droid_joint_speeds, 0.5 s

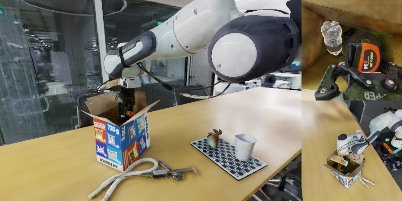R joints 30 48 -17 -63 14 113 142, 742 268 194, 8 5 -100, 79 -62 3, 80. Camera 55 429 489, 88 -37 -29, -40 -92 -2

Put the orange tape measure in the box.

[0.00, 0.04, 0.01, -0.06, 0.00, 0.10, 0.01, 0.54]
